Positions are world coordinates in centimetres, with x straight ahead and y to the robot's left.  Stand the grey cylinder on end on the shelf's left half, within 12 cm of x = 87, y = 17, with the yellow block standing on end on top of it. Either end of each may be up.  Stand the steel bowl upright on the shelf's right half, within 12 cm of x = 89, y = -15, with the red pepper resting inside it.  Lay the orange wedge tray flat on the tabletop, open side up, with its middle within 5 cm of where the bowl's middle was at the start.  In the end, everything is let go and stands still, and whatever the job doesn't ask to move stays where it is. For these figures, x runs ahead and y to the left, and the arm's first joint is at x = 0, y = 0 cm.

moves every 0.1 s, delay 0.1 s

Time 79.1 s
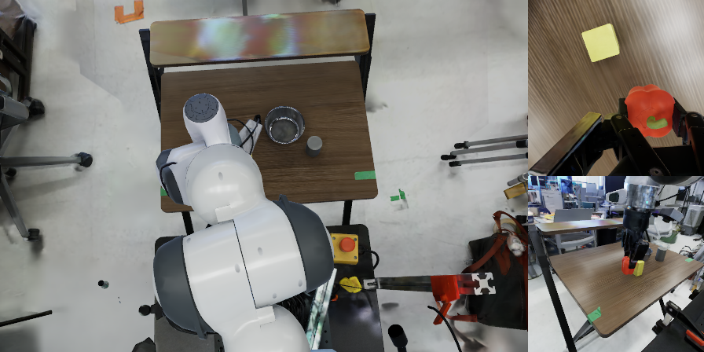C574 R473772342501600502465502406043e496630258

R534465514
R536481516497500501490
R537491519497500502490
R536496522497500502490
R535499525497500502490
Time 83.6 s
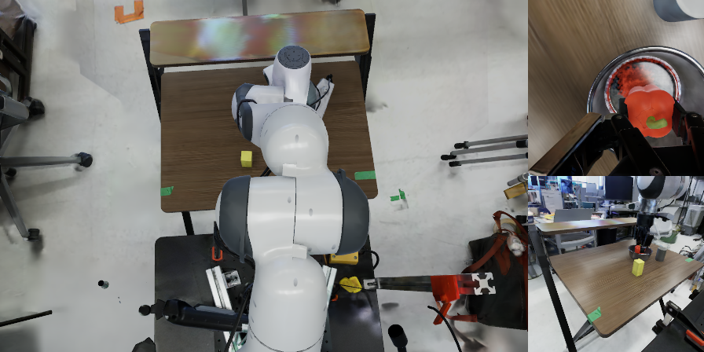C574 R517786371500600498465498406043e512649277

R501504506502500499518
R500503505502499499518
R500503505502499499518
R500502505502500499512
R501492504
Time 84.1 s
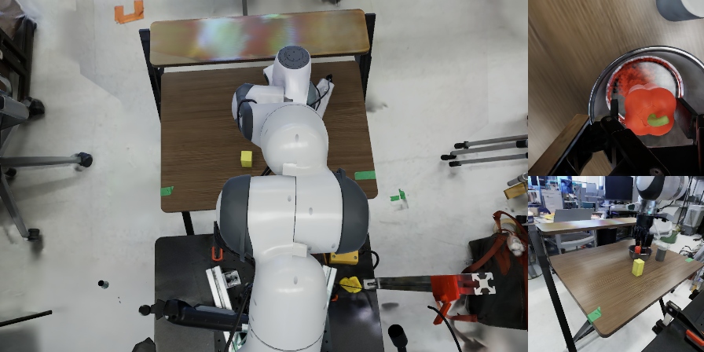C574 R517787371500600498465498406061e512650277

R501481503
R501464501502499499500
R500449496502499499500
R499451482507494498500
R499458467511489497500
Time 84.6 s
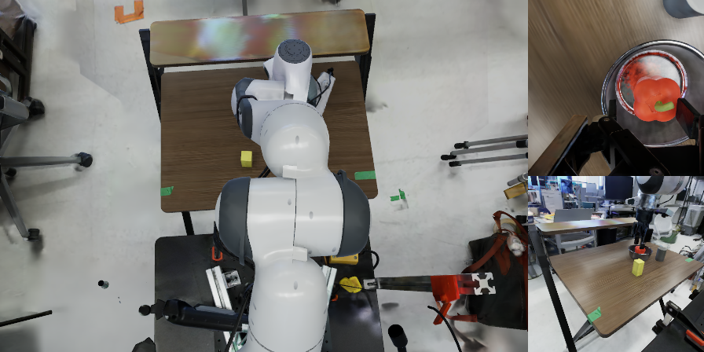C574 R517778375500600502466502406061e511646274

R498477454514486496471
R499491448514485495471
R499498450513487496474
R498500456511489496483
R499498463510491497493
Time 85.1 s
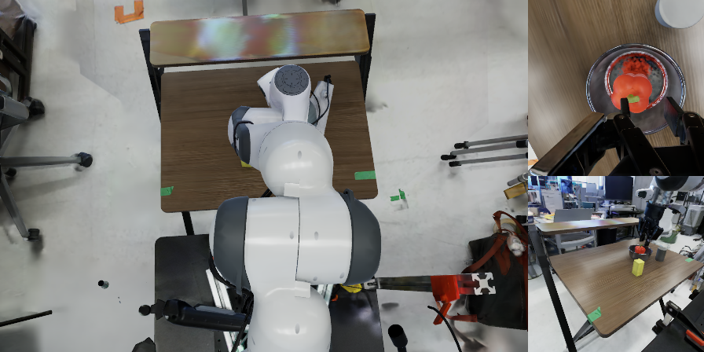C574 R516775364502598518481518403031e511636266

R499496470508492497500
R499494475507493498500
R499494478506494498500
R500493482505495498500
R500493483505496498500
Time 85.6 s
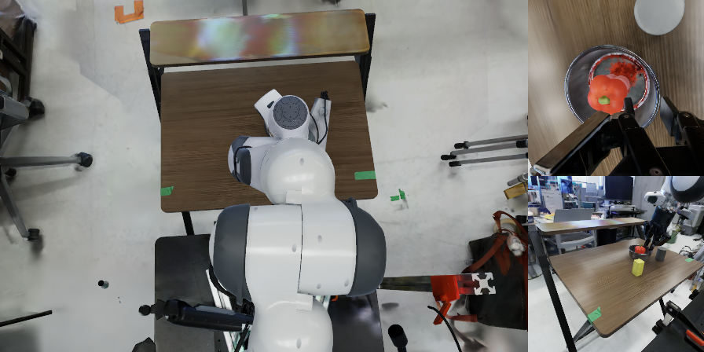C574 R516777358502597526489526404032e512634263

R500494483505495498500
R500494483505495498500
R501494485504496499500
R501493487503498499500
R501492490
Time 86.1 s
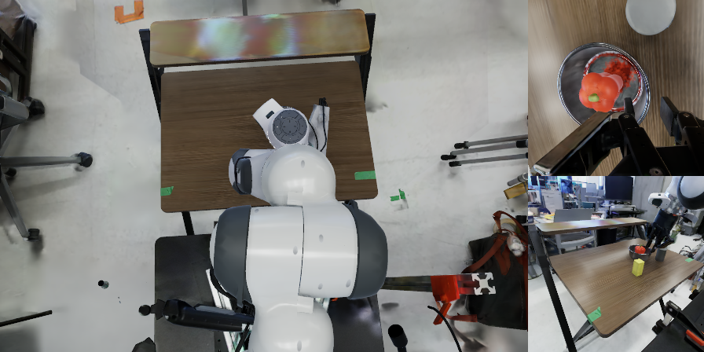C574 R516778356502595530492530405032e512633262

R500491491
R500491492
R500491492
R500492492
R501494493
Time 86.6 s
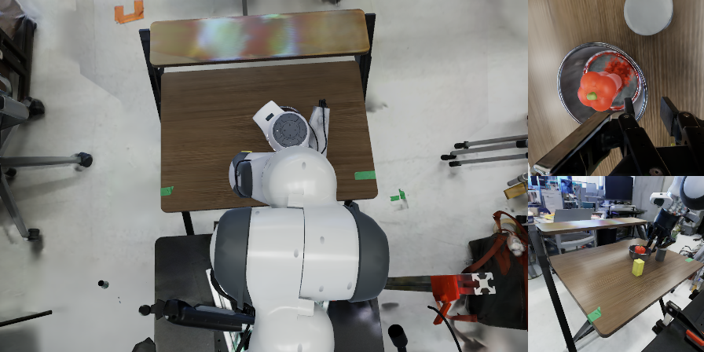C574 R515777355502595531494531405032e512632261

R501496496
R501499499
hold
R500502502
R500502502
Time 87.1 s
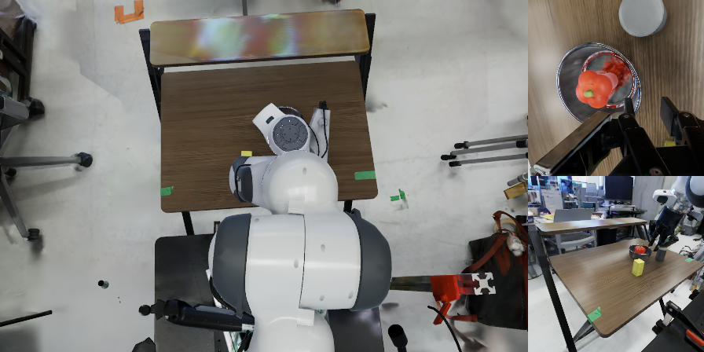C574 R516775353502595531494531405032e512631259

R499502502
R499502502
R499502502
R500502502
R500502502
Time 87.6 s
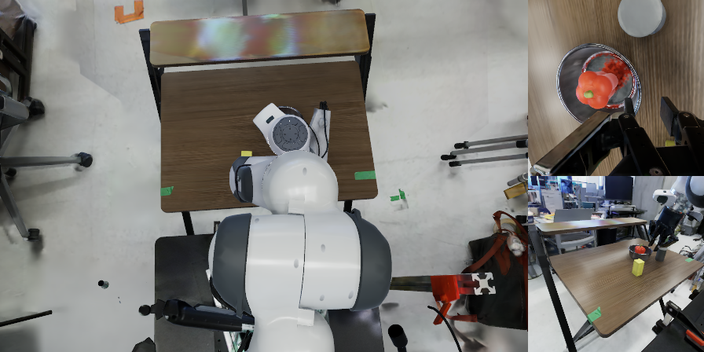C574 R516775353502595531493531405032e512632260

R500502502
R500509504
R500515507
R500524510
R500530513
R500530513
R500527513
R500521512
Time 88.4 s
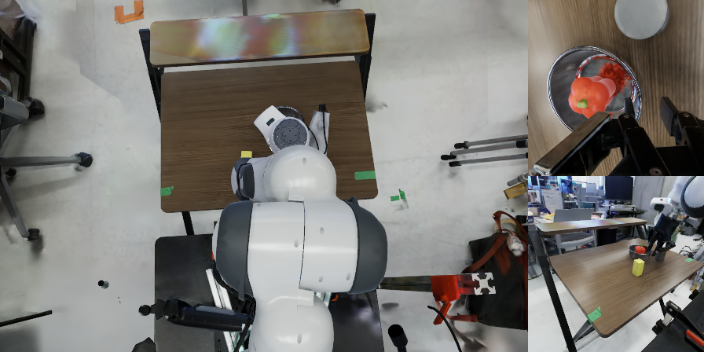C574 R516783355502595531493531405032e513636265

R500516511
R500511509
R499508507
R499505506
R499504505
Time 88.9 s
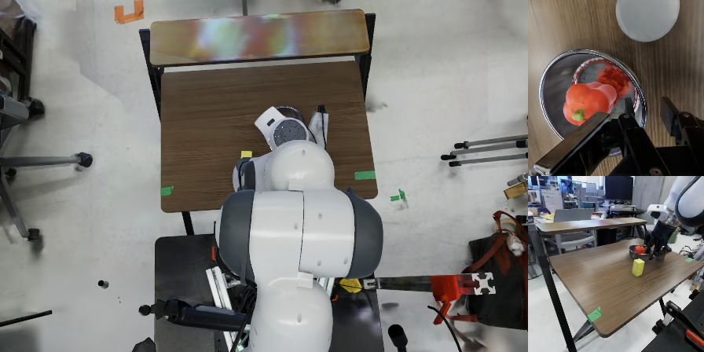C574 R516787356502595531493531405032e513640269

R499503504
R499503504
R500503504500500500469
R500503504500500500469
R500502503500500500472
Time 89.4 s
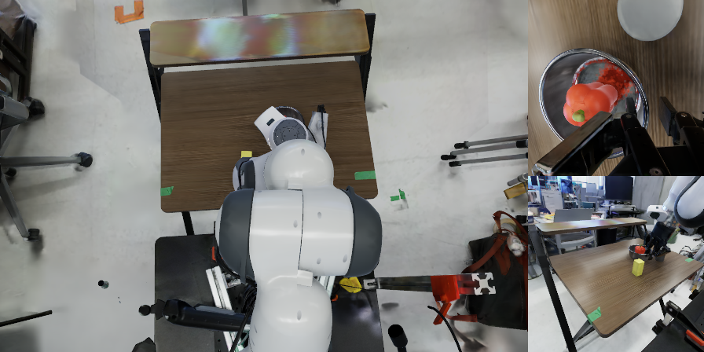C574 R516788357502595531493531405019e513640270

R500502502500500500482
R499501501500500500491
R499501500499500500493
R500490500499500500493
R500478500499500500493
R503460510
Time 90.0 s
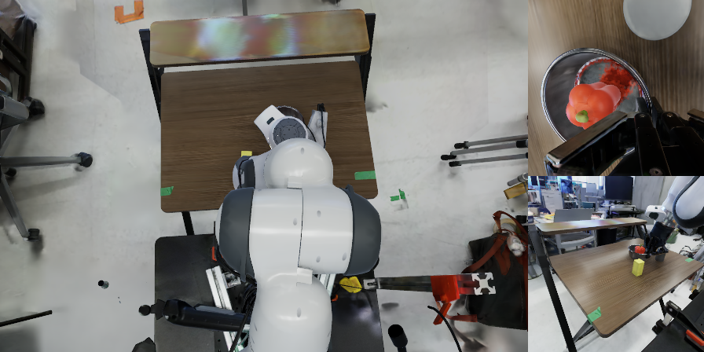C574 R516788358502595532493532405008e513640269

R506442519
R510430532
R513425540499501500493
R515428543
R515433544499501500493
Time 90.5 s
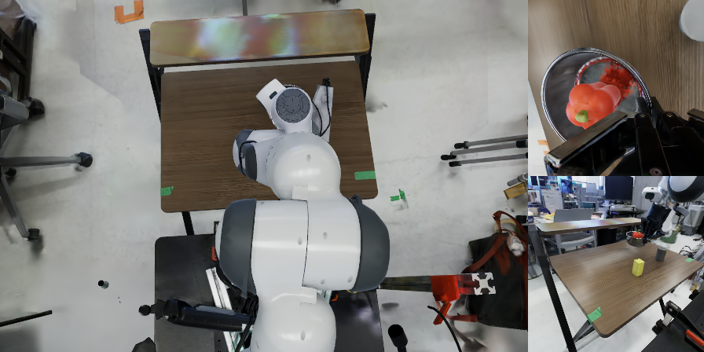C574 R519768372504595532492532406008e514635264

R512444541
R511452538
R509461537
R509468539498499503493
R509478543498499503493
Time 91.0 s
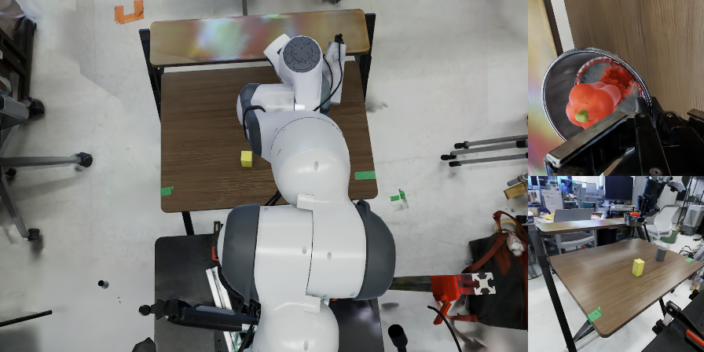C574 R525750386506595532490532406008e515635264

R510485547499499503493
R510494550499499503493
R510499552499499503493
R510504551499498503493
R509506548499498503493
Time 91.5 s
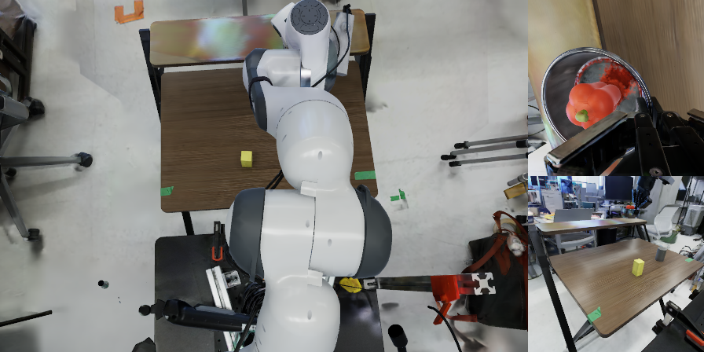C574 R529747402507595531488532406008e516643271

R508506541499498503493
R506504535499498503493
R505501529499497503493
R504499524499497503493
R502498520500497503493
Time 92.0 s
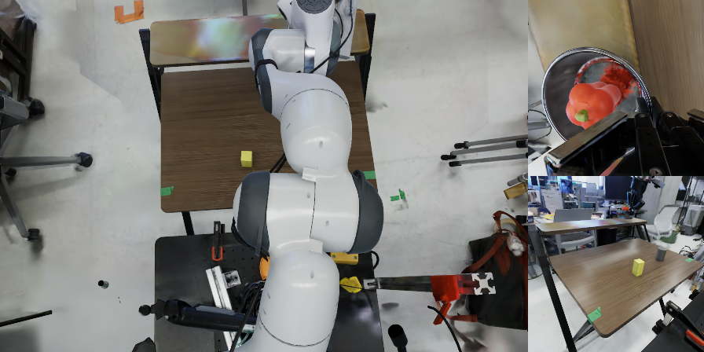C574 R532750413508595531486531406008e518654279

R501497517500497503493
R499497513500497503493
R499496511499497503493
R499496511499496503493
R499496511499496503493
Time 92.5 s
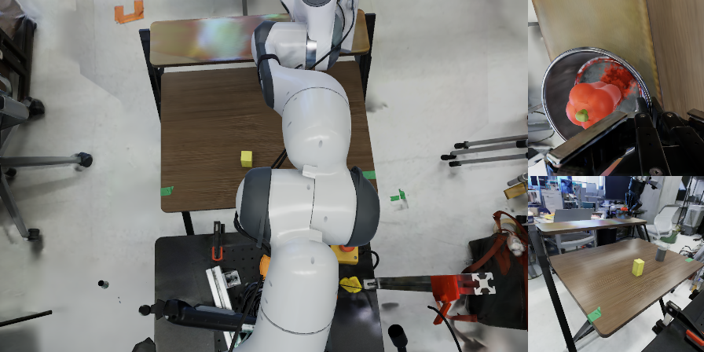C574 R534751418508595531486532406008e518660282

R498496509499496503493
R497496507499497503493
R496495504499497503493
R495494503499497503493
R495494501499497503493
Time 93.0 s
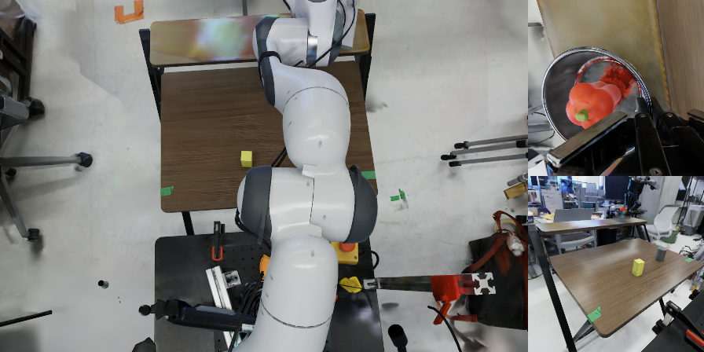C574 R534752420508595531486532406008e518663284

R495493501499497503493
R496494501500497503493
R497496500500497502493
hold
hold
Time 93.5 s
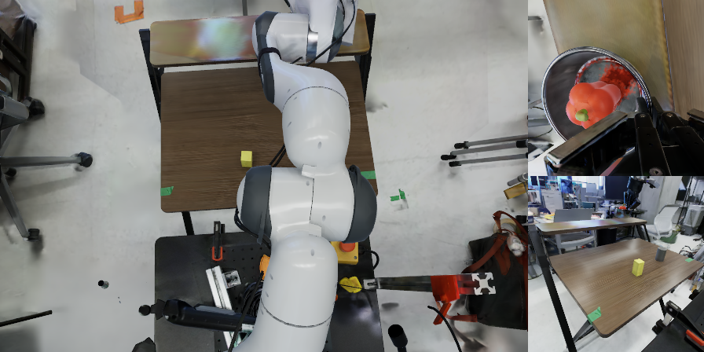C574 R533750420505595531488531406008e518663284

R502501499
R502501499
hold
hold
hold
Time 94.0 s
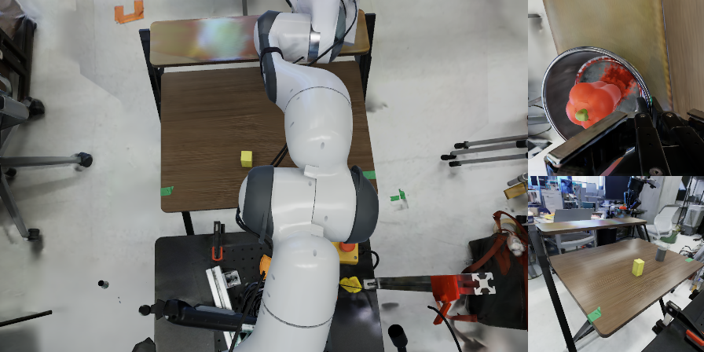C574 R533750420504595530488531406008e519663284

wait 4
R500504501
R500508503
R500511505
R500513507
R500512508
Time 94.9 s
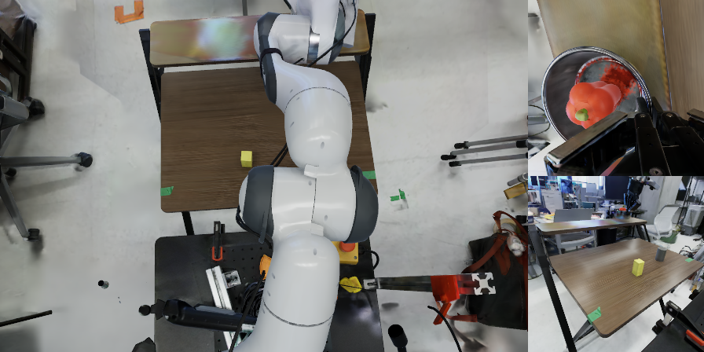C574 R533753420504595529488530405008e519664284

R500511508
R500509508
R500507507
R500507506
R500508506
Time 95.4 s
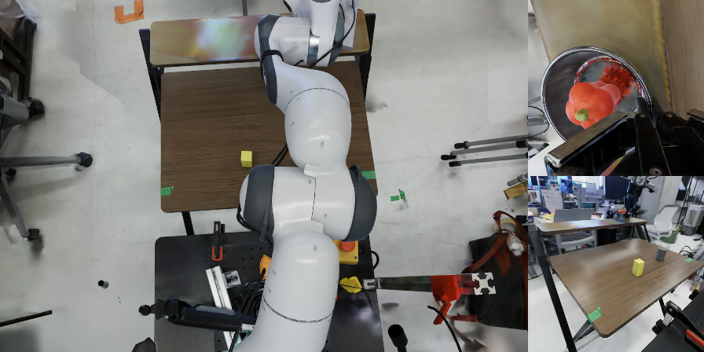C574 R533755420504595529488530405008e519666285

R499508506501500500523
R499508505501500500523
R499508505501500500521
R500505505502500500512
R500492502
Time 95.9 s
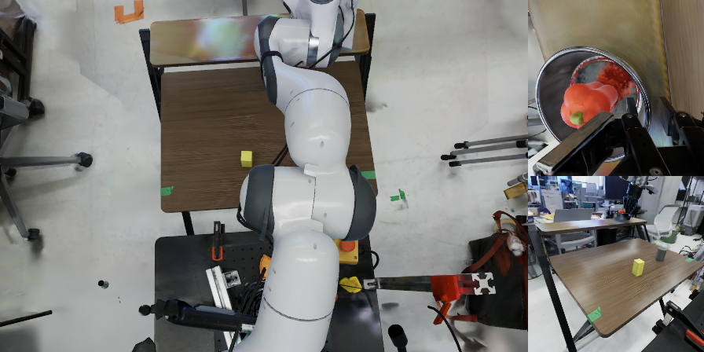C574 R533757420504596529488529405031e519667285

R499480498
R498467487500502500500
R497456476
R494460461497506500540
R492470446495510500540
